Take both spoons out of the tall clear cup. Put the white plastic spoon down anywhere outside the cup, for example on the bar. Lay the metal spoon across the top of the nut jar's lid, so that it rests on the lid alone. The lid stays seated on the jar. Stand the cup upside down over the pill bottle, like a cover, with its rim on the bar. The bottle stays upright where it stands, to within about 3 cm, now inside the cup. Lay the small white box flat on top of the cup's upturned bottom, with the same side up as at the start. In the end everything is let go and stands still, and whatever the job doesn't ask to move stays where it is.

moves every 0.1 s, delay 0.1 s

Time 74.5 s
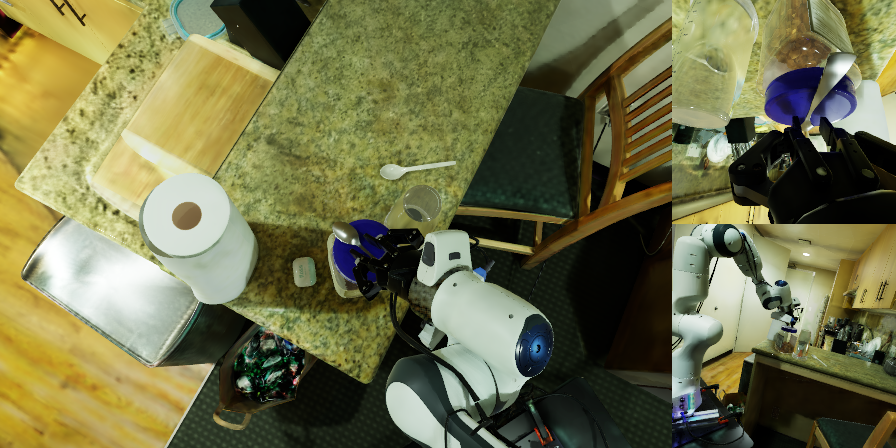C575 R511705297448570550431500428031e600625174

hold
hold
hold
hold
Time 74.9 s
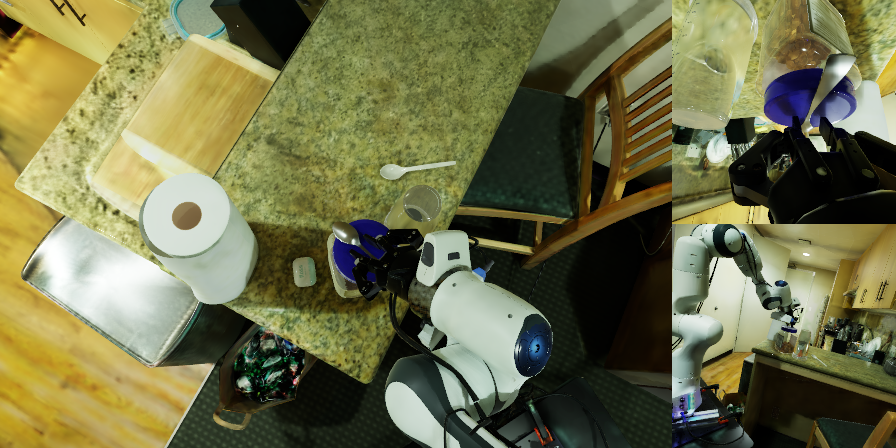C575 R511705297448570550431500428031e600625174

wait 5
R501492499
R502485498
R508470492
R514458487
R507464481496508500540
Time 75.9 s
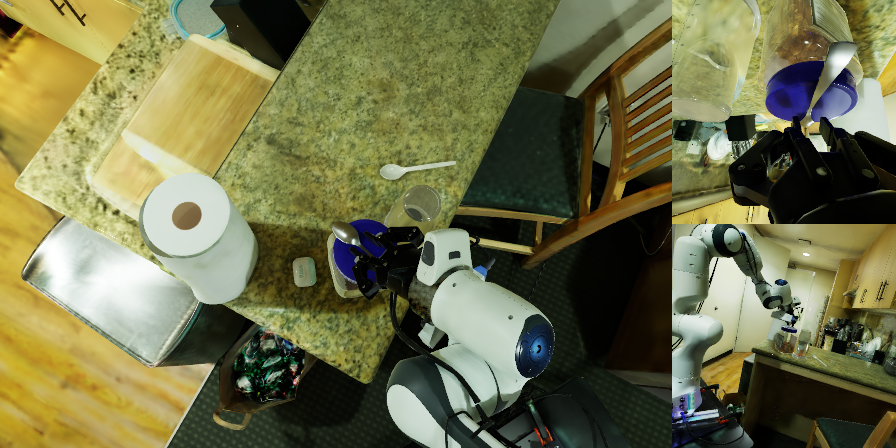C575 R511702298449569551431502428031e601625173

R498475475493516500540
R489490472490522499540
R485502472489526498534
R485507476489528498524
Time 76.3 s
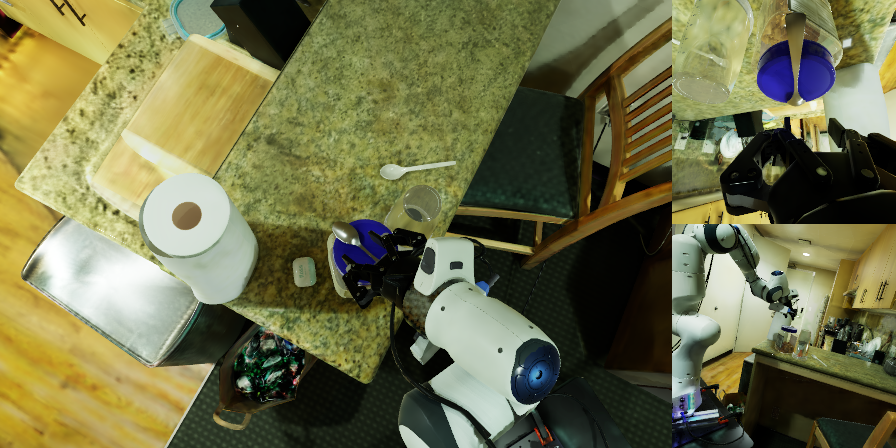C575 R508694293454570554423498437058e603625168

R487506481490530498515
R489505487491531498506
R490505491492531497500
R490507494492531497500
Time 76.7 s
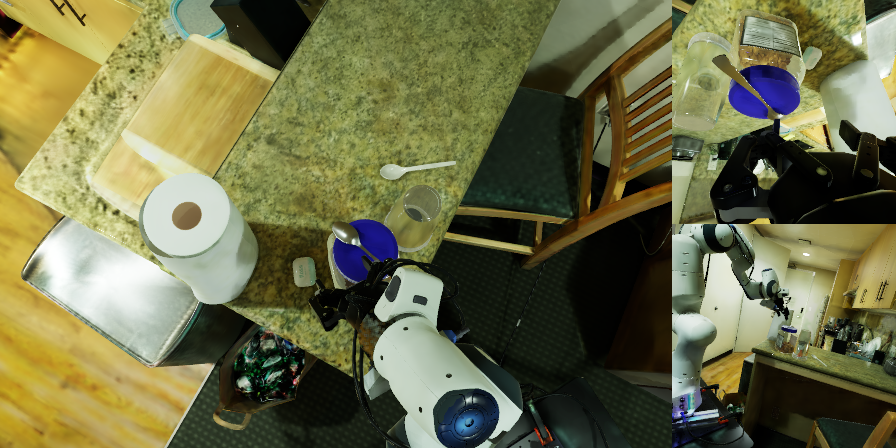C575 R501696284468576556409493459078e600625166

R489508496493531497500
R489510498493531497500
R490511499494531497500
R491513500494531497500
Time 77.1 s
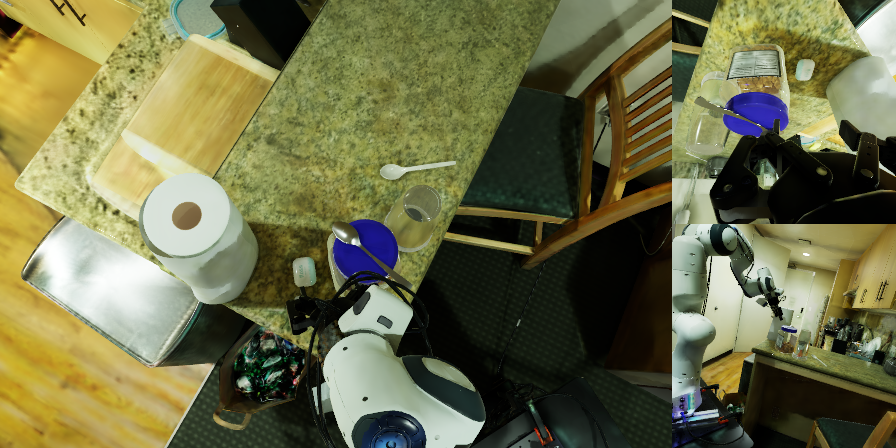C575 R496700279484582555402491485078e595625169

R491515501494532497500
R492517501494531497500
R491519500495531497500
R492521501495531497500
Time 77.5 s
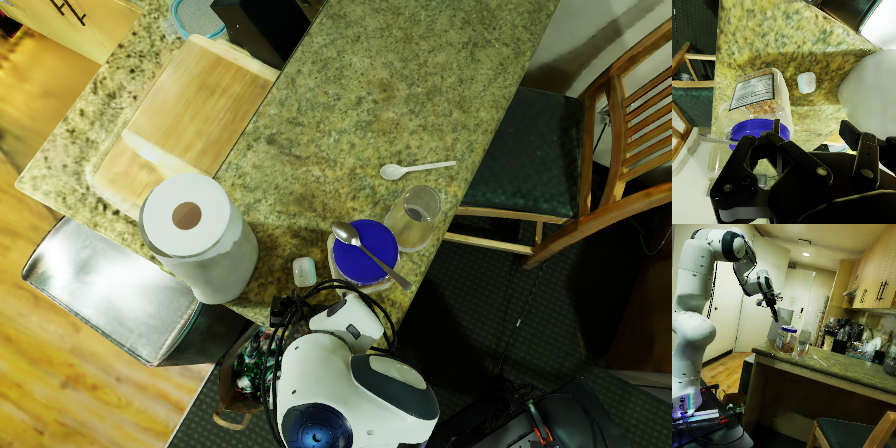C575 R493706276499587549401492513078e589628176

R492522501496530496500
R493523504496529496500
R493523507497527496500
R493524512498525497500
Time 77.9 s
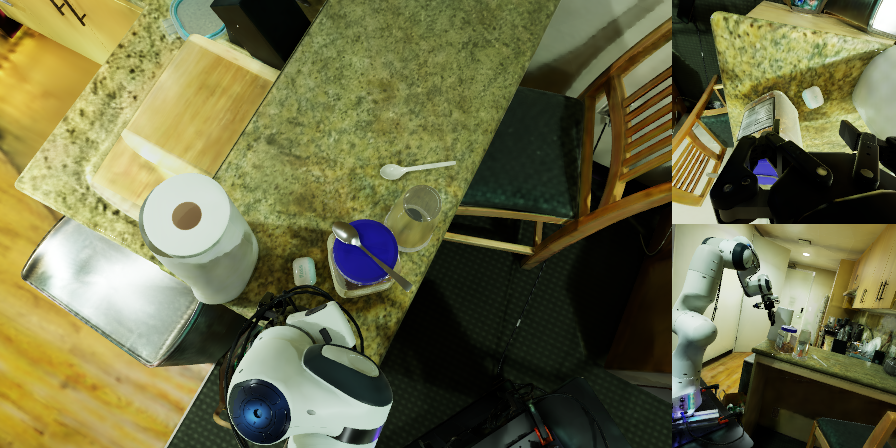C575 R489715274512591539407496538078e581632184

R494525515499523497500
R495528522500519497500
R496530527501515497500
R498530532502511497500
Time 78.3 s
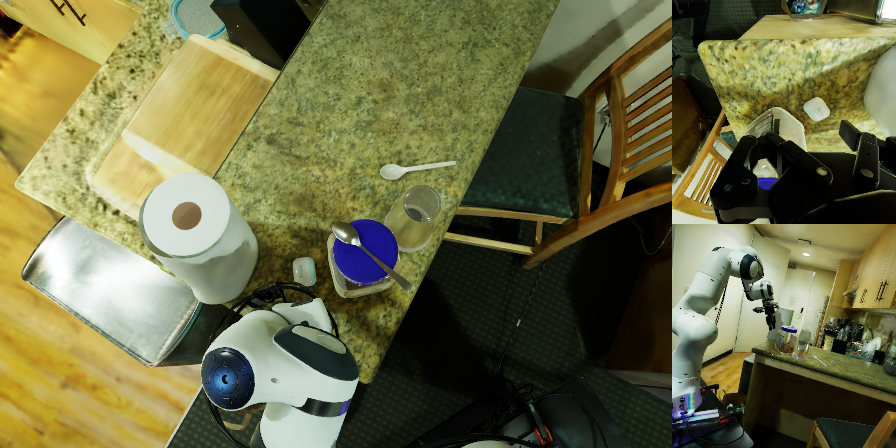C575 R486725275519593532415499553078e574638192

R500526533503508497500
R500521531504506497500
R501510525504505498500
R500506522505505499500
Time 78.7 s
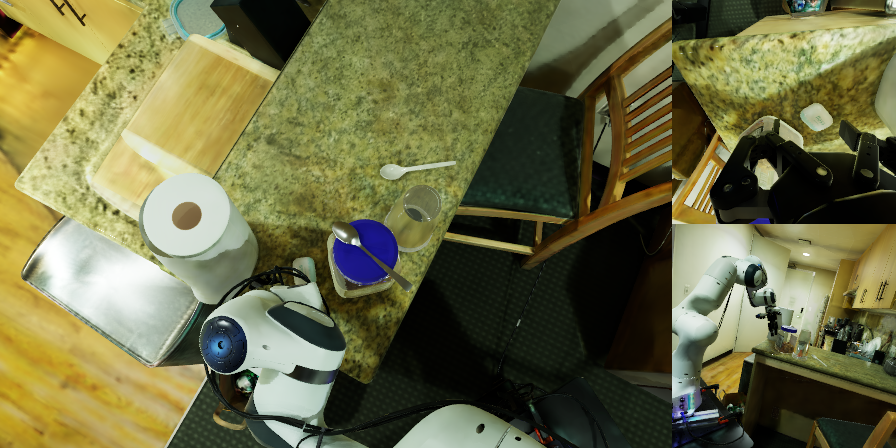C575 R485736282522593529417502556078e568644199

R500503521505505499500
R501503520505504499500
R501503520505504499500
R502502519505504499500
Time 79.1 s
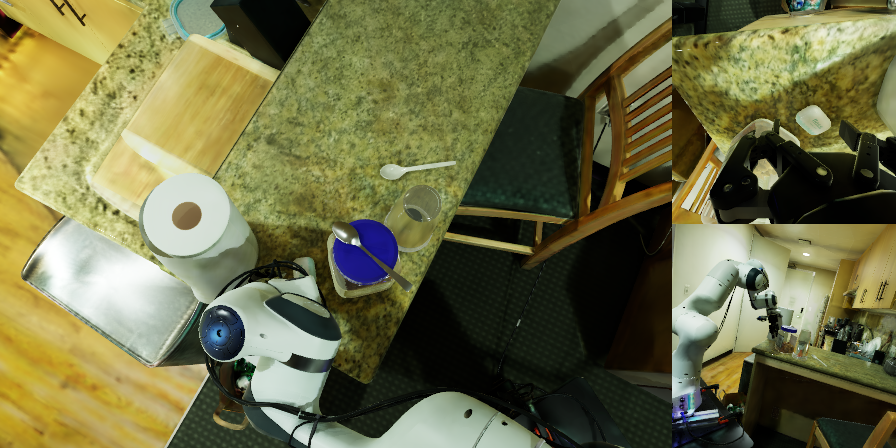C575 R484739284522593528418502557078e566647201

R502501519505504499500
R502501518505504499500
R502501518505503499500
R503499517505503499500
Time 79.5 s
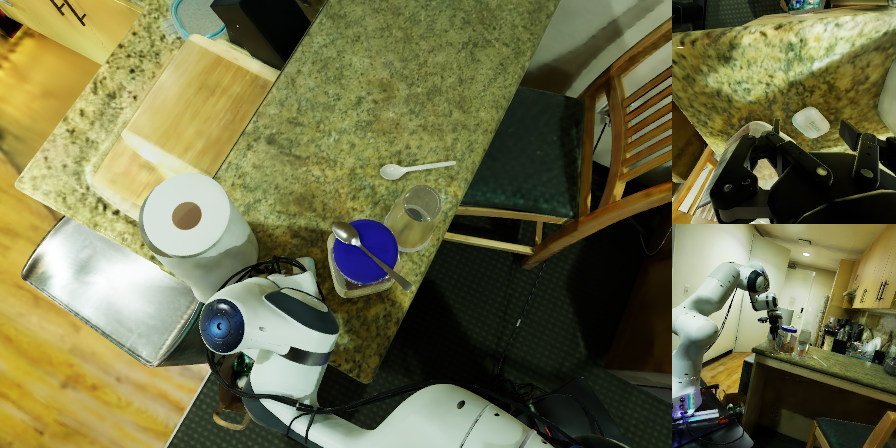C575 R483742286522593528418502557078e565649203

R503497515505503499500
R504494514505503499500
R504493512505503499500
R505492512505503499500
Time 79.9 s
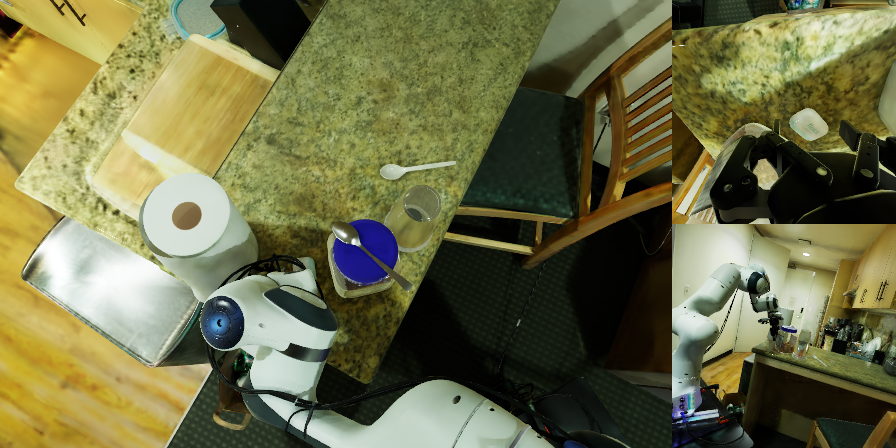C575 R483743287522593528418502557078e564650204

R505492512505503499500
R505494510504503499500
R504496506503503499500
R503498502
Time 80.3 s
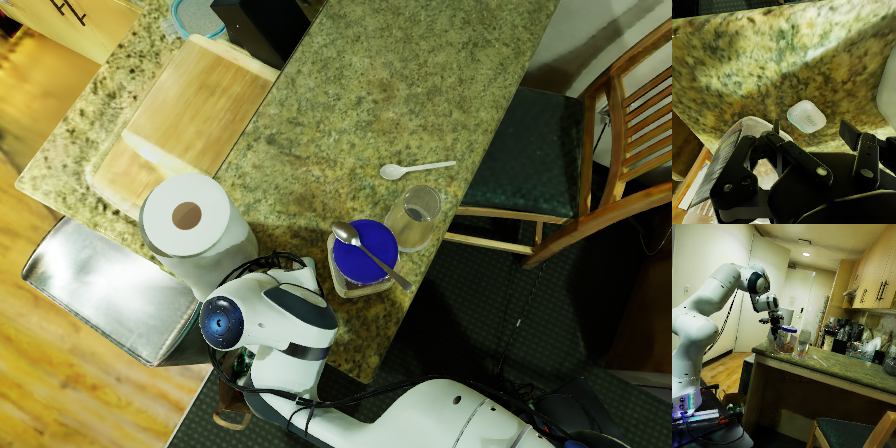C575 R484742290523592532419500558078e564650204

R502500499
R502500498
R502500498
R502500498
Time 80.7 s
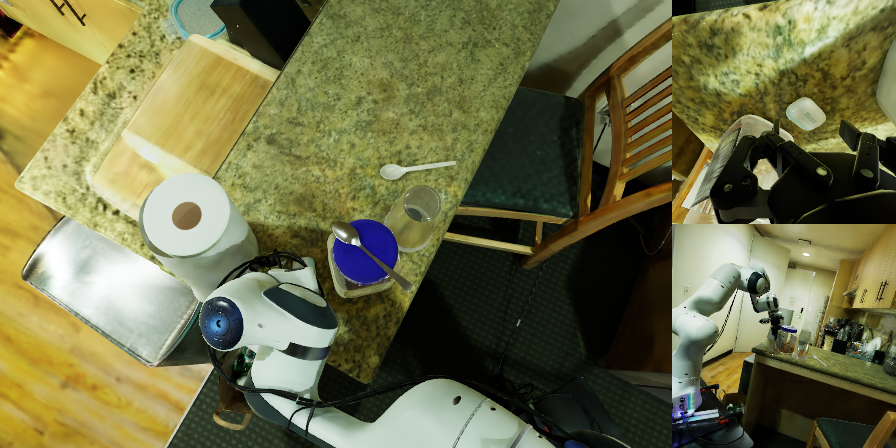C575 R484742291523592532420499559078e564650204

hold
hold
hold
hold
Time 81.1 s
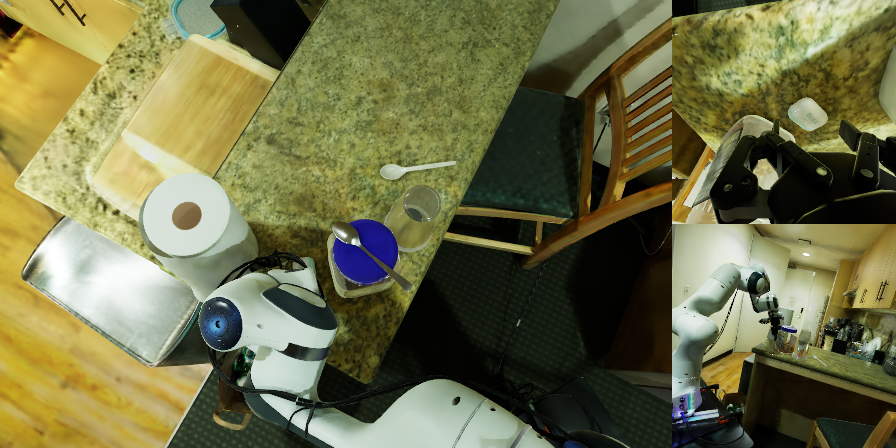C575 R484742290524592532420500560078e564650204

hold
R501506505
R503511510
R503513511
R502515511
R500515509
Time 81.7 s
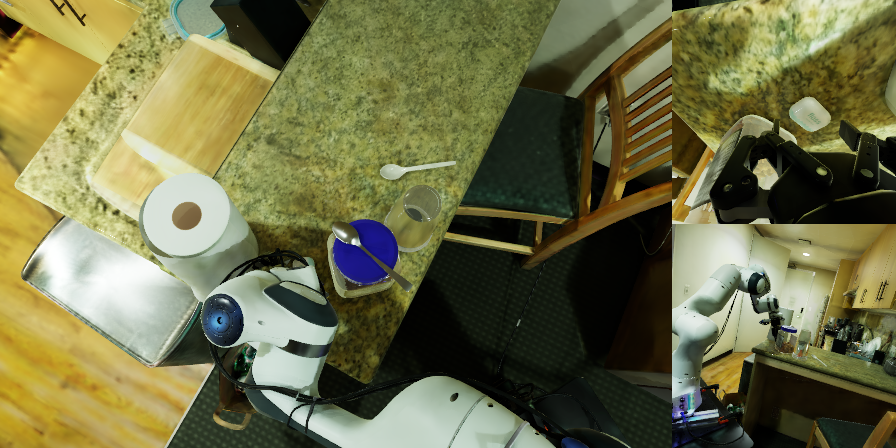C575 R486744292526591532420501560078e564651204

R499514508
R497510507
R497509507
R497509507501499503500
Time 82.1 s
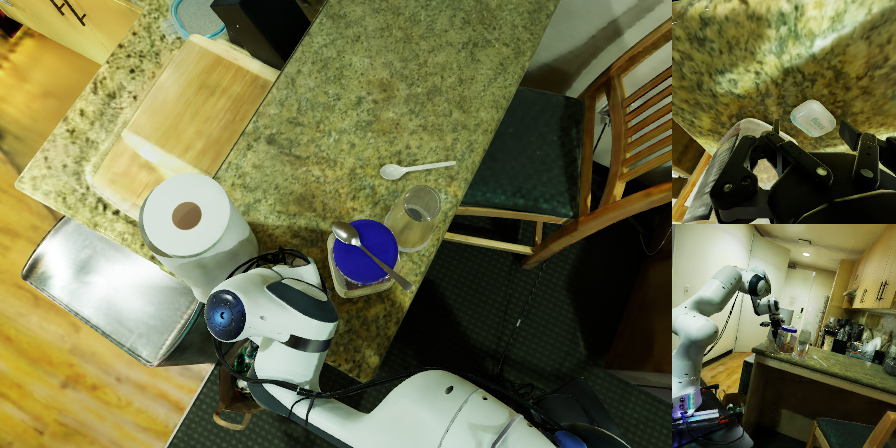C575 R487747293527591531420503561078e563652206

R497510507501499503500
R497511506501499503500
R497510505
R497508505
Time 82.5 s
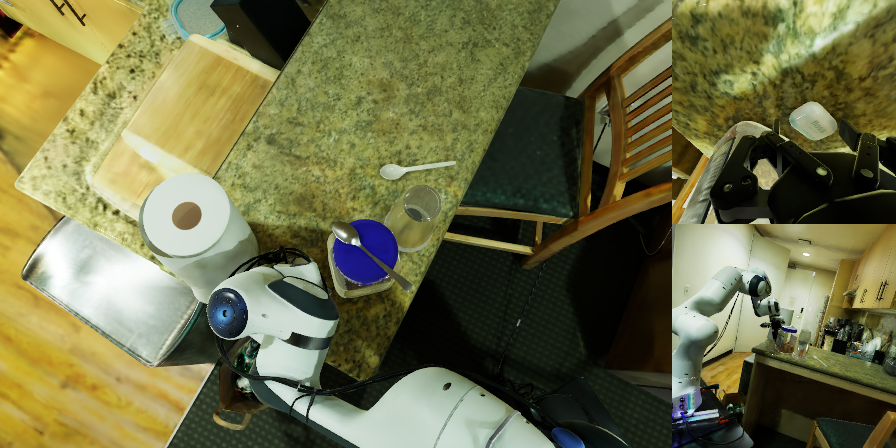C575 R487749293527591531420503561078e563653206

R497505504
R497504504
R497503503
R497503503
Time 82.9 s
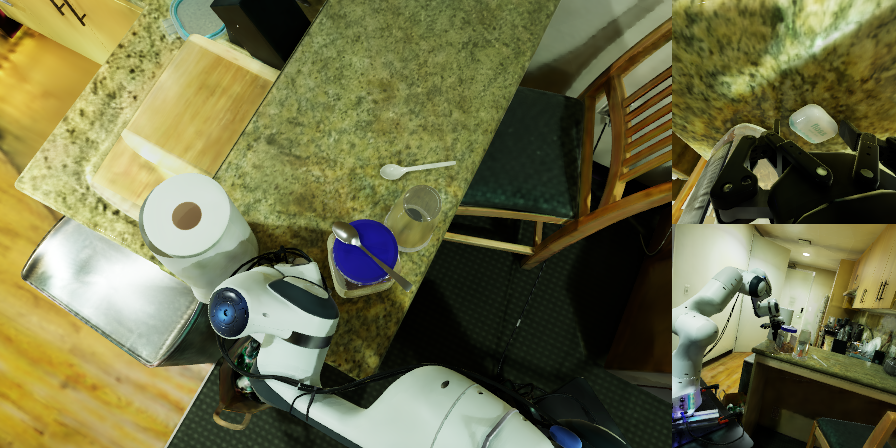C575 R487750294526591531420502560078e563654207

R499503502
R500502501
R502502499
R502501499
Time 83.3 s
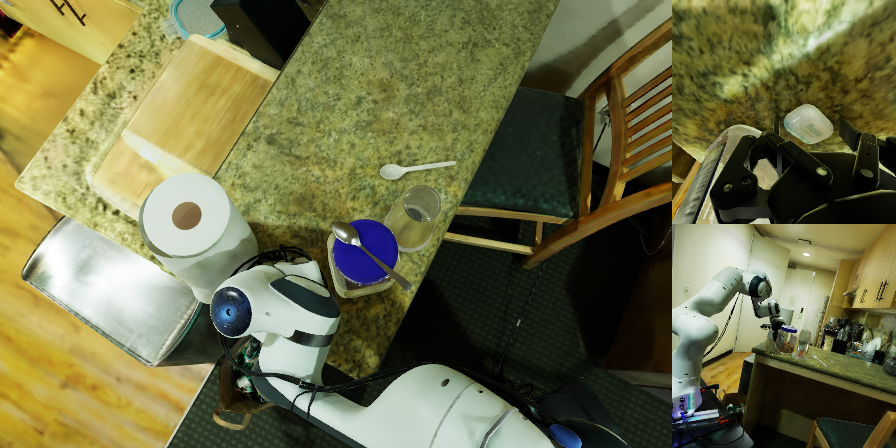C575 R486751295524592532420500560078e563654207

R502500499
R502498499
R502498499
R502498499
R502498499
R502497499
R501497499
R501498499
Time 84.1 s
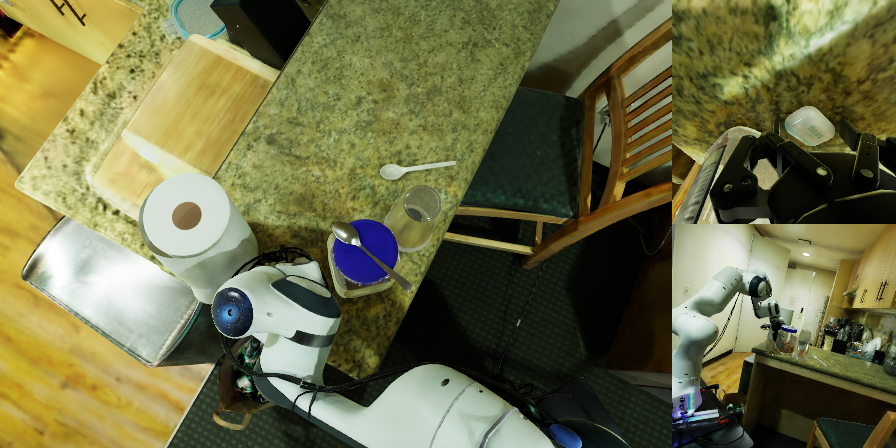C575 R486751295524592532420500560078e563654207

hold
hold
hold
hold
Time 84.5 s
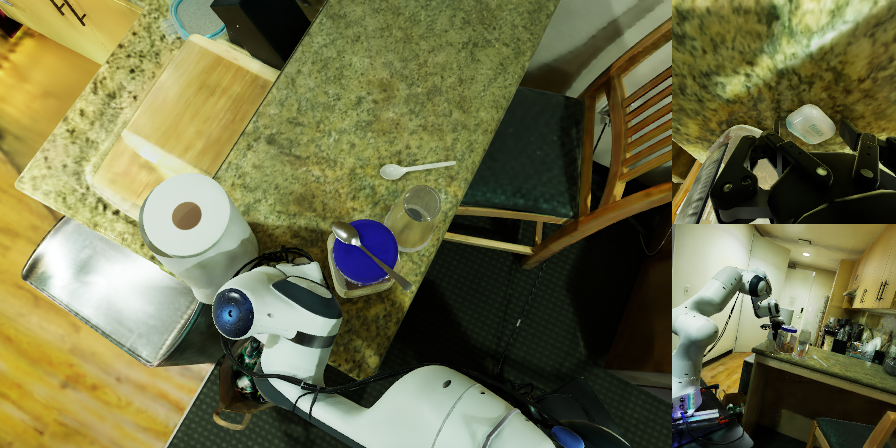C575 R486751294524592532420500560078e563653206

hold
R500501501500500500494
R500502501500500500494
R500502501500500500488
R499501501500500500494
R499501501500500500495
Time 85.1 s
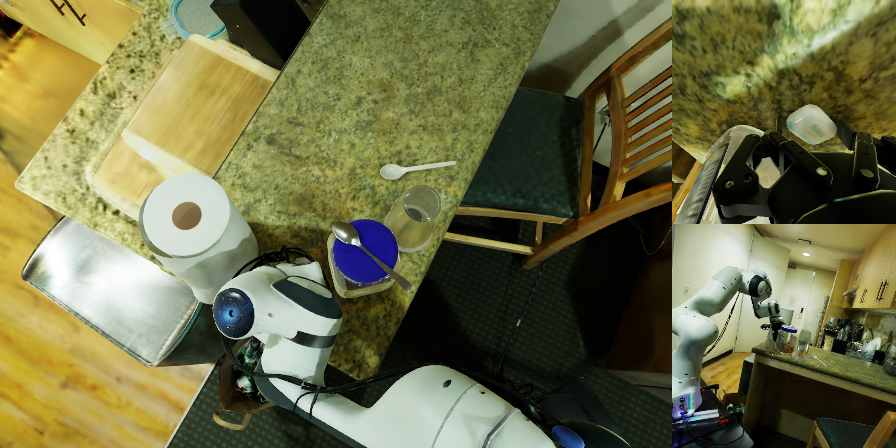C575 R486751294524592532420500560069e563653206

R499503500
R499503500
R499502501
R499502501
R499502501
R499502501
R499502501
R499502501500500500460
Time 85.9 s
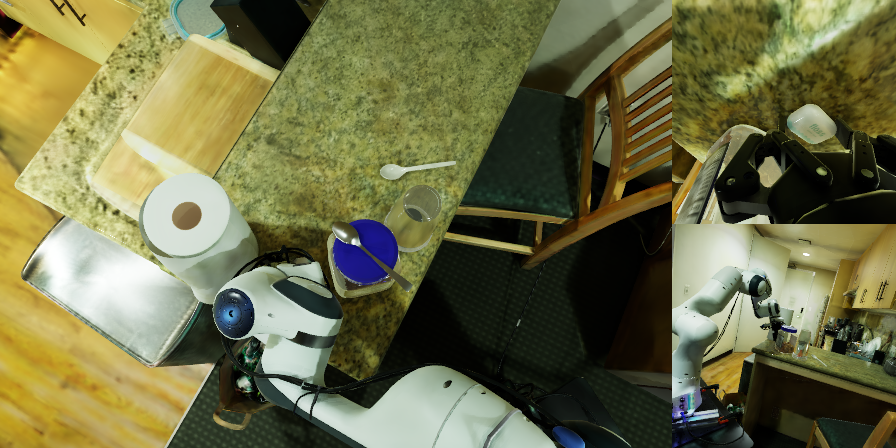C575 R487751294524592532420500560066e563653206

R499502501500500500460
R499502501499500500460
R499503500499500500460
R499503500499500500460
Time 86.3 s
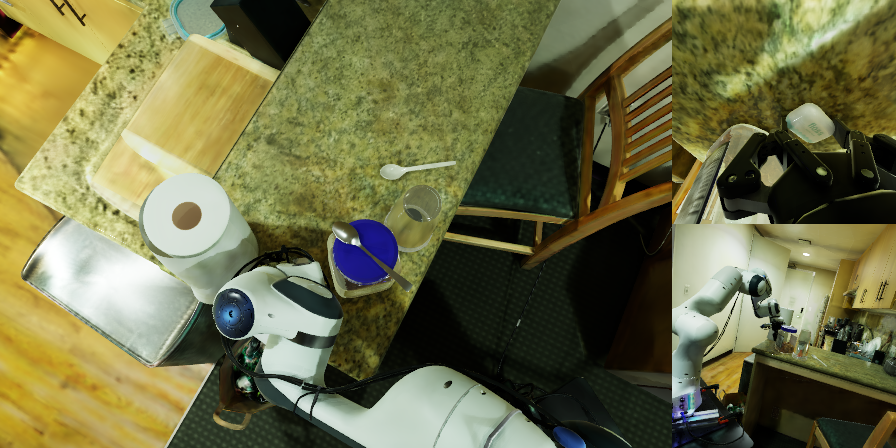C575 R486751295524591532420500560061e563653206

R499503500499500500460
R499503500
R499503500
R499503500
R499503500
R499503500
R499503500
R499503500
R499503500
R499503500
R499503500
R499503500
R499503500
R499485494
R498468488
R499448480499499500490
R500431472499497500490
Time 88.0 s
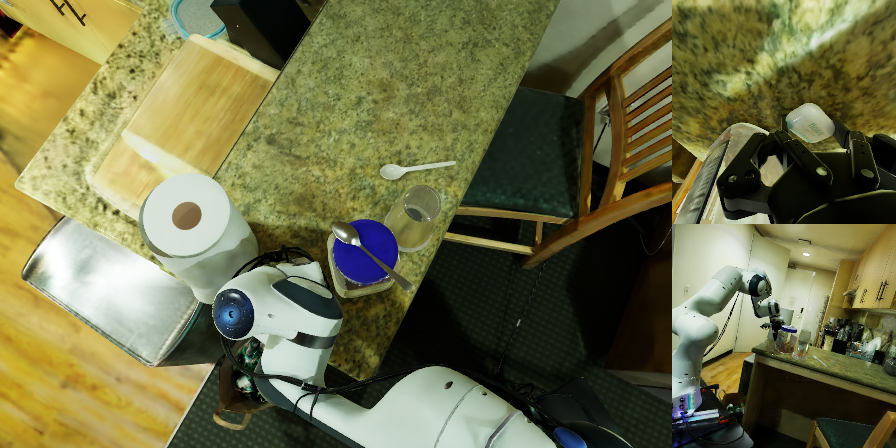C575 R486749295524591533420499560061e564652205

R504418463498495499490
R507436466497495498490
R511436462497494497490
R513436464496491497490
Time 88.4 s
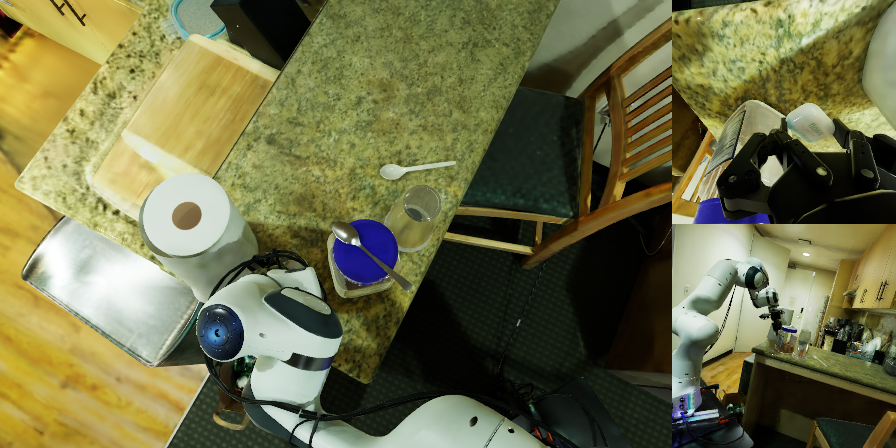C575 R484730290521591536418496557061e567645199

R514428465496488497490
R517421473496483497490
R520418481496480497490
R529434493496478497490
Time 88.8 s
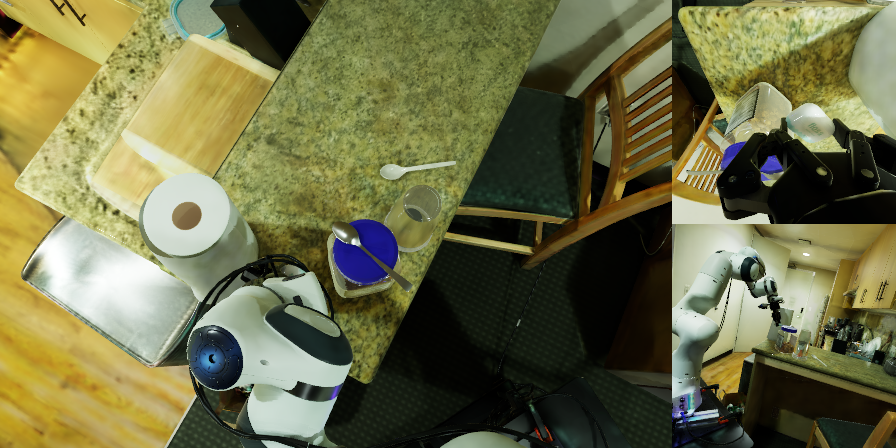C575 R485711285518591539412497548061e572639192

R537451503496478498490
R538469507496481498490
R539482512496482499490
R539488514497482499490
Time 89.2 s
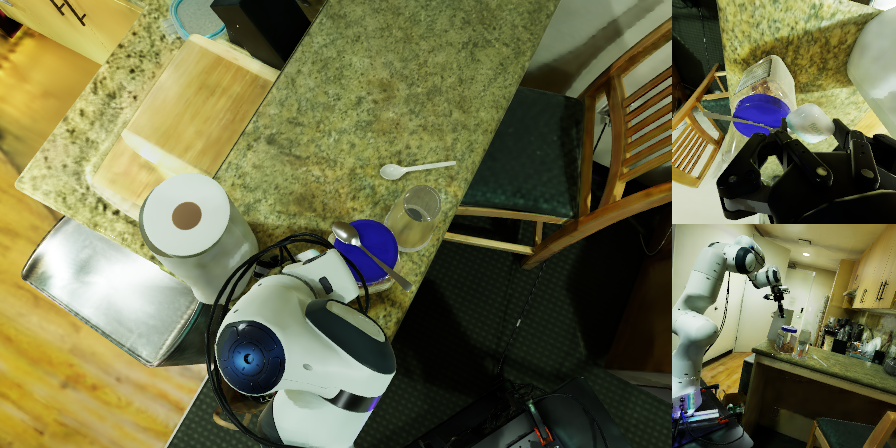C575 R493696288512591540405499530061e580633187

R540490515497481499490
R542491516498481500490
R543492515498481500490
R543493515498481500490
